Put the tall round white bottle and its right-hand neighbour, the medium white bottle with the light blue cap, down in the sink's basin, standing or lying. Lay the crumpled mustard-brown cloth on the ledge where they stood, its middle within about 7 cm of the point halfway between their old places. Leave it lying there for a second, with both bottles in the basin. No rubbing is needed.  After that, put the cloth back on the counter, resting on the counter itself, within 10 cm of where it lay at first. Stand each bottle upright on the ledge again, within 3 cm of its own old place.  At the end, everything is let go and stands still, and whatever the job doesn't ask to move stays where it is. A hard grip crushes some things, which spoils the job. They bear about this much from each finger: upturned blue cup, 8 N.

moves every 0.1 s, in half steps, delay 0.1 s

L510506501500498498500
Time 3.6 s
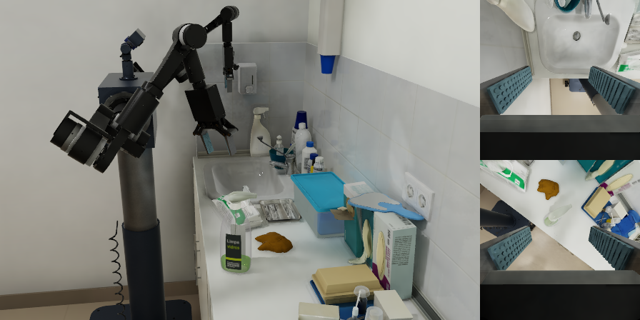C520 R488612569528596504573481434086 L484611795501600502515502401084

L539524508505492491500
L573544515511486483500
L604564522516482476500
L627574527517480470500
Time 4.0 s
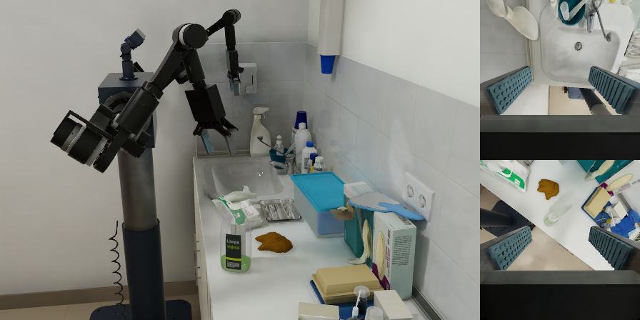C520 R488612569528596504573481434086 L494617797510599508523505403084

L641576527518482464500
L650574525518486458500
L651568517519492456500
L647558504515498456500
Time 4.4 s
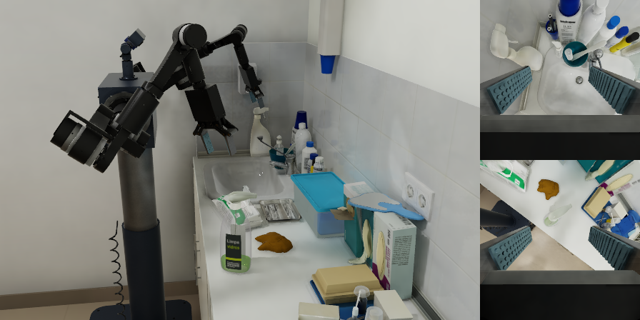C520 R488612569528596504573481434086 L529633803538589524539508408084

L636546486511504455500
L618538469508508459500
L598530456505512464500
L576522453504514472500
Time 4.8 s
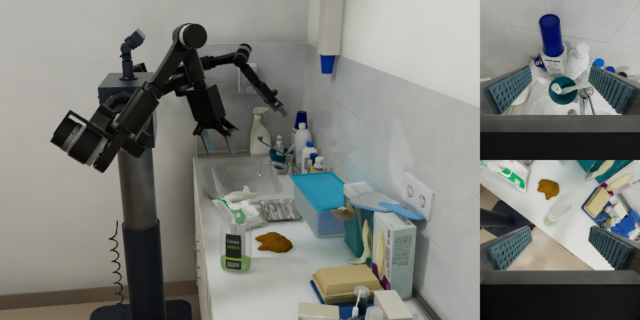C520 R488612569528596504573481434086 L552640800561574527538502408084

L551516457503512480500
L529510470500508488500
L510504487501504494500
L503500496
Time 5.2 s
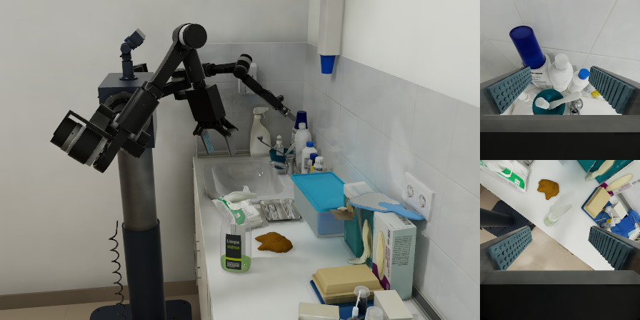C520 R488612569528596504573481434086 L561643792572566524532499405084

hold
hold
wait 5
L519512505
L560542519
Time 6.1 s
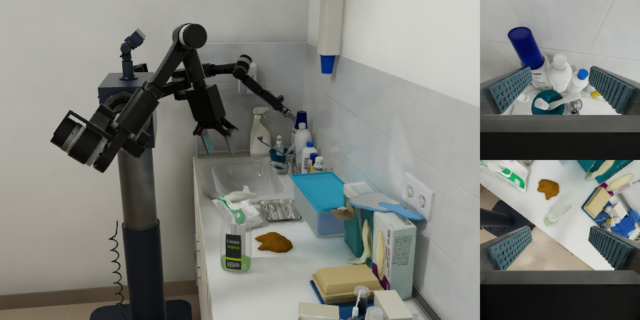C520 R488612569528596504573481434086 L562643792572565524532499405084

L585566529502500498500
L567560522
L529530508
L506508499
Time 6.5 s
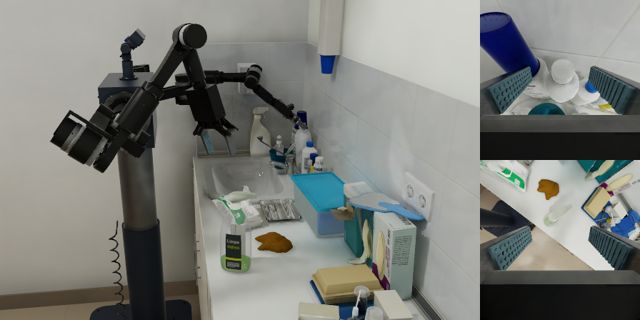C520 R488612569528596504573481434086 L575654797572564525533499406084

hold
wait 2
L500500500500500500493
L500498500500500500493
L500500498500500500486
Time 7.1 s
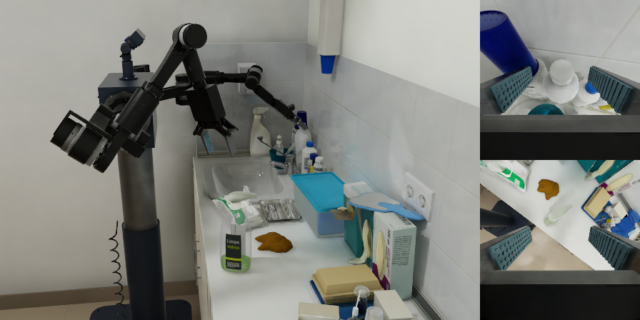C520 R488612569528596504573481434086 L575654797573564525533499405077

L500500500500500500486
L498500500500500500486
L500500500500500500486
L500500500500500500486
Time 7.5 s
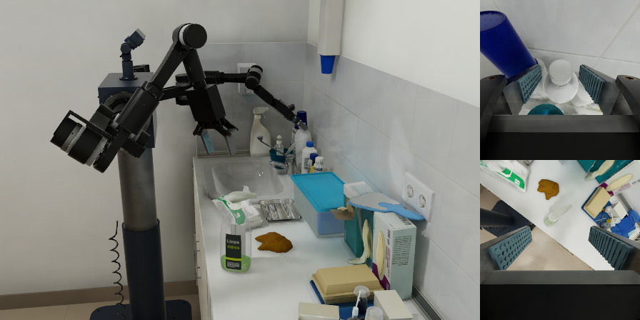C520 R488612569528596504573481434086 L575654797573564524532500405056

L500500500500500500486
L500500500500500500486
L500500500500500500486
L500500500500500500486
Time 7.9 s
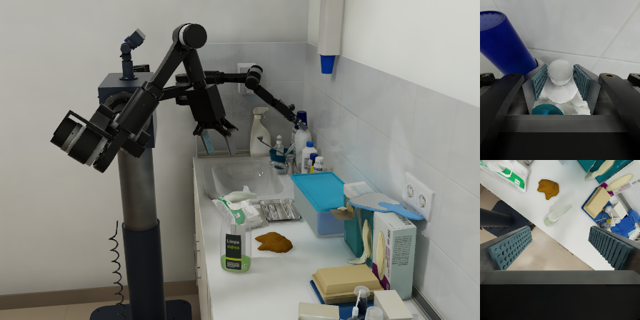C520 R488612569528596504573481434086 L575654797573564525532500405041

L500500500500500500486
L500500500500500500493
L500500500500500500493
L500500500500500500493
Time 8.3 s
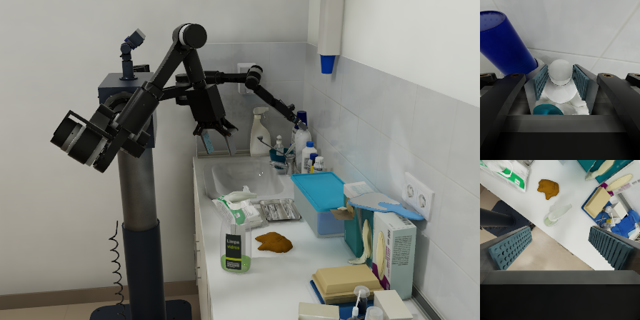C520 R488612569528596504573481434086 L575654797573564525532500405039

hold
hold
hold
L502472500
L506402501502498498490
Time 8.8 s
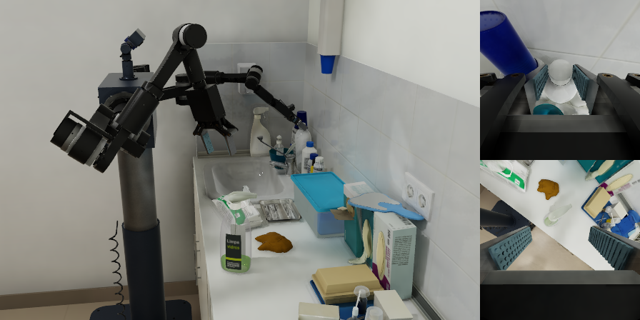C520 R488612569528596504573481434086 L575654797572565525533500405039

L507324495
L496286483
L482300473498500500490
L479364477
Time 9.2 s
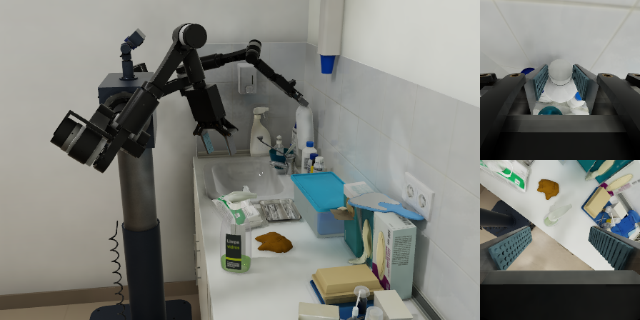C520 R488612569528596504573481434086 L574620796572564526533500406039

L490444486
L499488496
hold
hold
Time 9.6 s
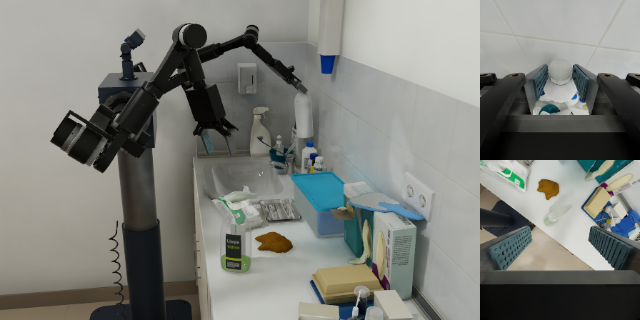C520 R488612569528596504573481434086 L572608793572565525533500406039

hold
L488498500496500501490
L452498499489492504490
L406500496480480511490
L363502497475472516490
L330502501475468518490
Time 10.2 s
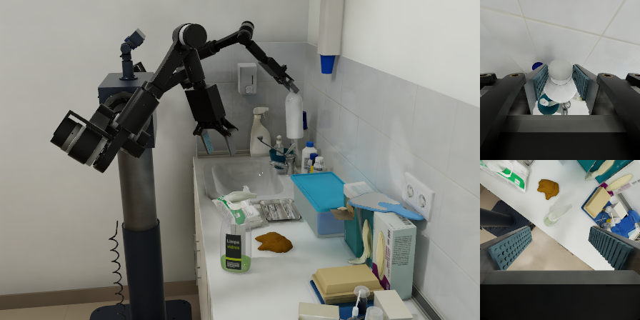C520 R488612569528596504573481434086 L558608792566571525542493410040

L311504506479466519490
L306508513483464520490
L323508518489466517490
L360506517494474513490
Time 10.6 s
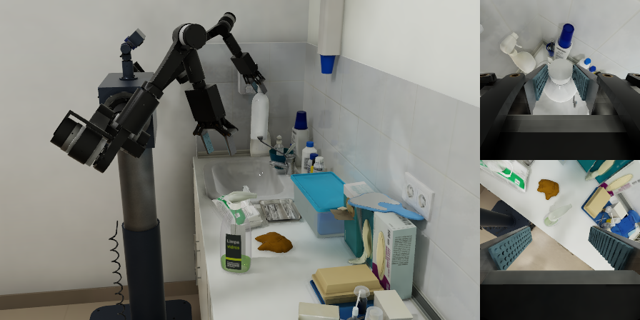C520 R488612569528596504573481434086 L514610794545584529568489428040

L413504511497484508490
L467500505499492504490
L494500501
hold
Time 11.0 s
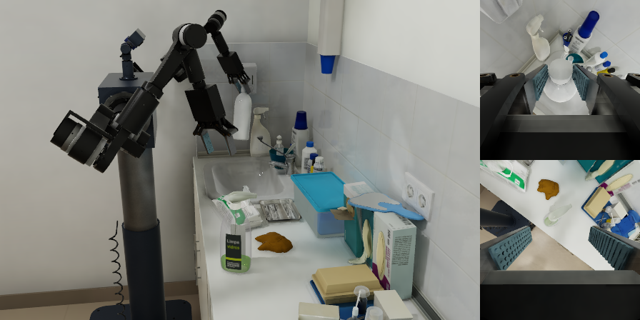C520 R488612569528596504573481434086 L503610795540586532573491433040

hold
hold
L506510503
L521538507506500499490
L540578514512500498490
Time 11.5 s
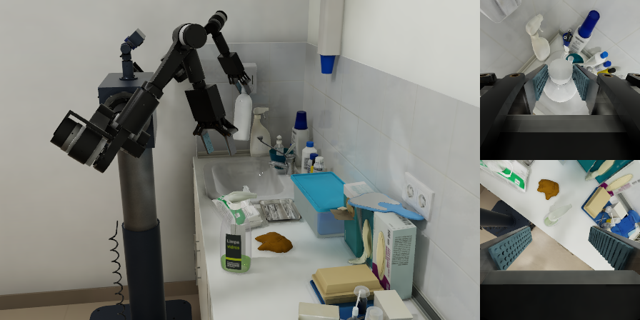C520 R488612569528596504573481434086 L505612796540586532574491433040

L551614514517502496490
L553638508519506497490
L549654497519512497490
L539664482517518496490
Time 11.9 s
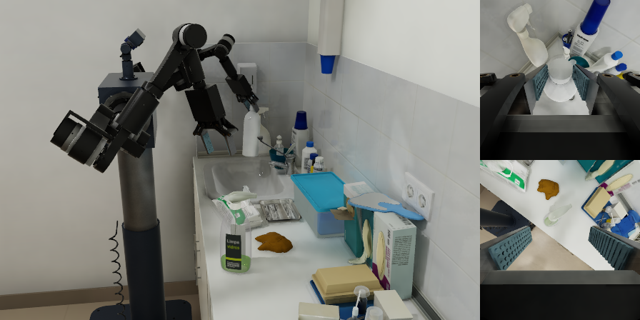C520 R488612569528596504573481434086 L515637798543580541572497430040

L526664463515522494490
L510654447511526494490
L498636435505526497490
L489612436501522496490
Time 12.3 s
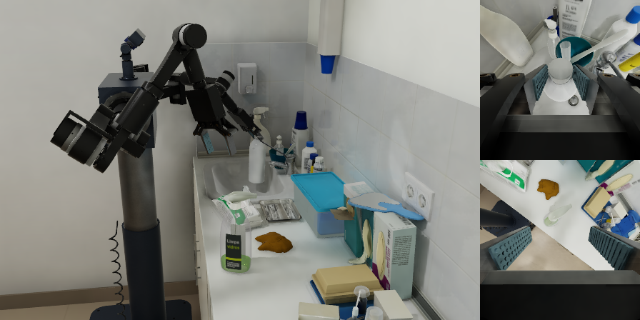C520 R488612569528596504573481434086 L520670789553574540559501419040

L486582447501518496490
L487548464500512498490
L494520485
L500504498
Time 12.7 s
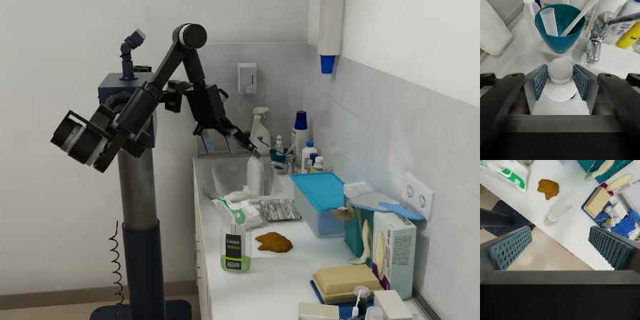C520 R488612569528596504573481434086 L518685780559573535550501414040

hold
hold
hold
L500500500500500500521
L500500500500500500521
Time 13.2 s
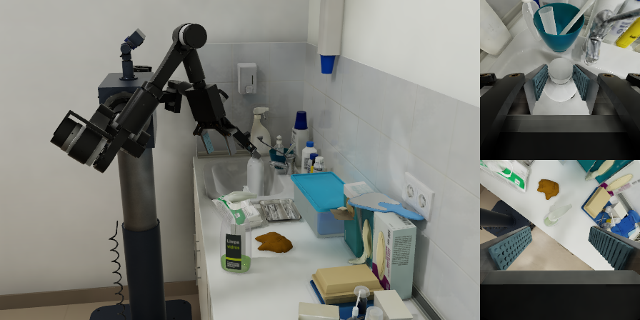C520 R488612569528596504573481434086 L518685780559573534550500413042

L500500500500500500517
L498500500500500502505
hold
hold
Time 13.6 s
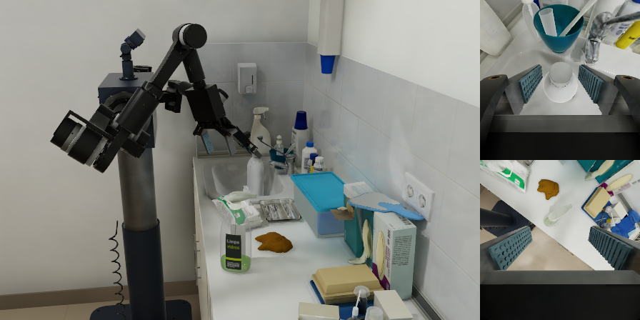C520 R488612569528596504573481434086 L518685780559573534550500413058

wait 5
L493476495505504505500
L470426483516514515500
L449390476525522522500
L450406482523518520500
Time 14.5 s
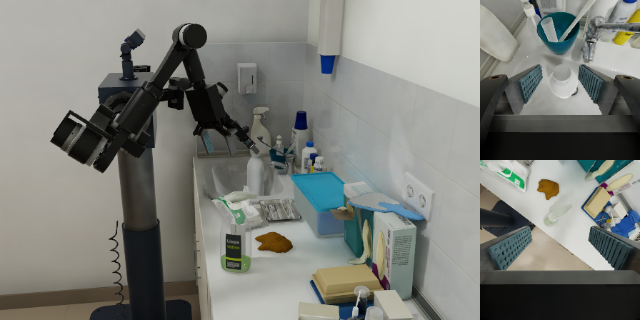C520 R488612569528596504573481434086 L513675778555575536543511411058

L477456492511508508500
L496490497
hold
hold
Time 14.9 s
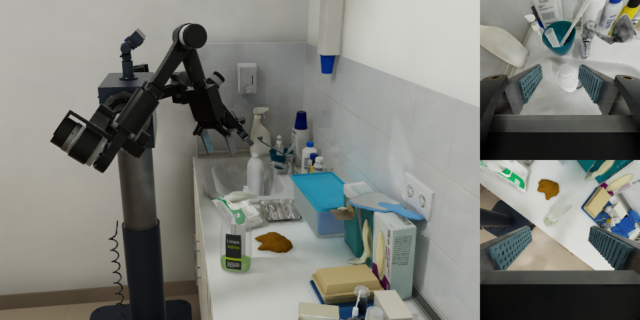C520 R488612569528596504573481434086 L509666776553575539537520409058

hold
L515480524492488497500
L541440565477464490500
L546428574474460488500
L523460538487480494500
L503492509
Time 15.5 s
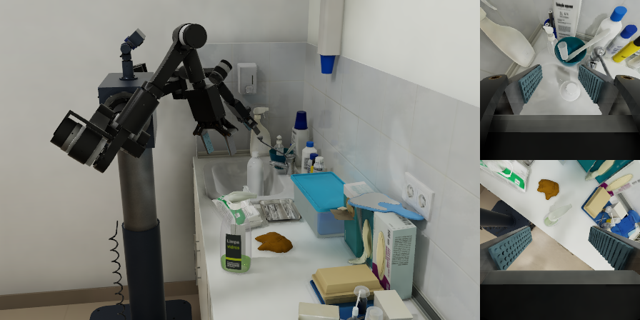C520 R488612569528596504573481434086 L515656787550577539555507417058

hold
hold
hold
L513502496498504500500
L549506485496510499500
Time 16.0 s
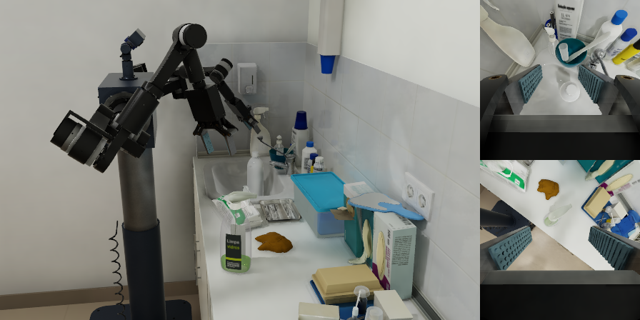C520 R488612569528596504573481434086 L516655787550578539555506417058

L591510471494518497500
L625514460495526495500
L645516461495530493500
L651514466497530491500
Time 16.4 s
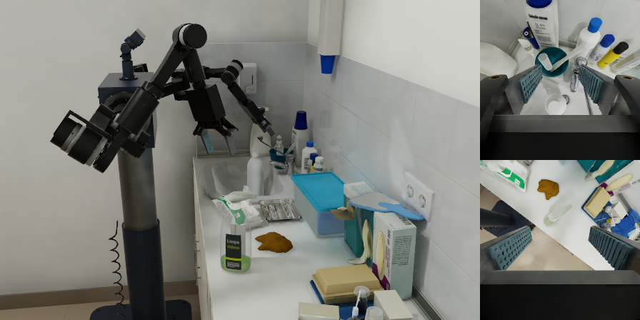C520 R488612569528596504573481434086 L537658781557578527542502409058

L643510475500528488500
L624508482502524486500
L597506490504518488500
L557504495503510494500
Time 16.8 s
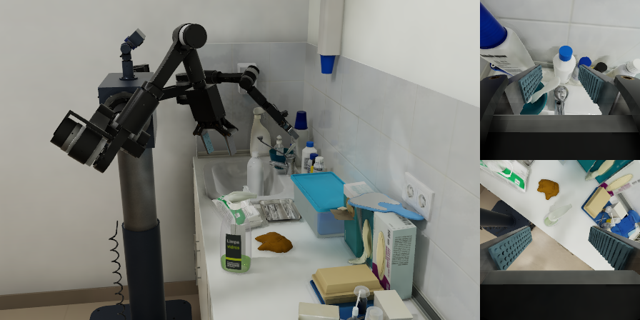C520 R488612569528596504573481434086 L565659776567572516523500403058

L521502497
hold
hold
hold
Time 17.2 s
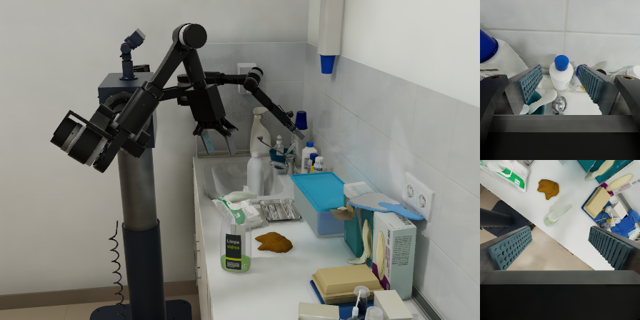C520 R488612569528596504573481434086 L570659776569571515521500402058

hold
L510506501
L530522503
L550540504
L558550505
L550548505
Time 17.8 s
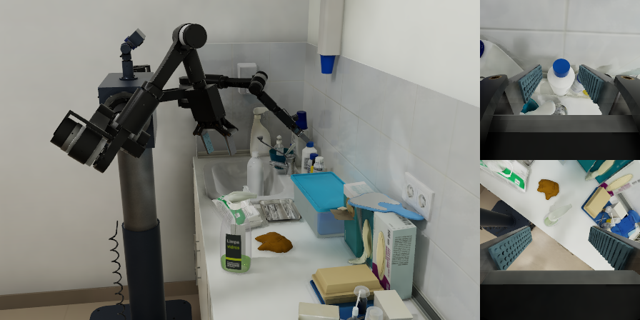C520 R488612569528596504573481434086 L578665778569571515521500402058

L532534503
L512516500
L502504498
hold
